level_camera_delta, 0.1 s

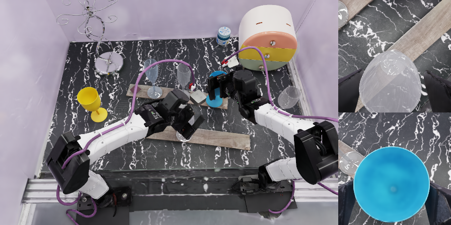R 172 817 571, -38 39 84, 91 0 41, 90. L 37 823 405, 53 72 44, 64 0 -77, 90. Camera 962, -3 88 47, 100 3 0

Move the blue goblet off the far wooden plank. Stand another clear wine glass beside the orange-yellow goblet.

R501499501501501500499 L500500500500500500497
